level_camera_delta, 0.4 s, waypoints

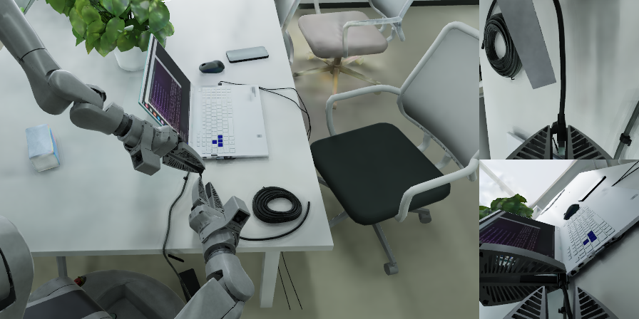R -95 784 637, -22 20 95, 72 70 2, 25. L -114 791 708, 65 74 14, -75 66 -4, 13. Camera 869, 0 73 68, 100 0 0

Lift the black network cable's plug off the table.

R498503512501499501501 L499500499500500496487
